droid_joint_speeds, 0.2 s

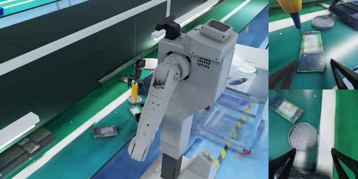R joints -17 -42 32 93 9 -15 76, 507 -184 87, -5 57 -82, 100 8 -1, 89. L joints -7 46 -63 -118 31 8 -37, 293 20 34, 75 -43 -51, -50 -87 0, 87. Camera -552 1298 1316, 48 -67 -56, -82 -58 0

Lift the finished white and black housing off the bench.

[0.00, 0.00, 0.00, 0.00, 0.00, 0.00, 0.00, 0.00, 0.00, -0.01, 0.02, 0.04, 0.00, -0.02, 0.03, 0.03]
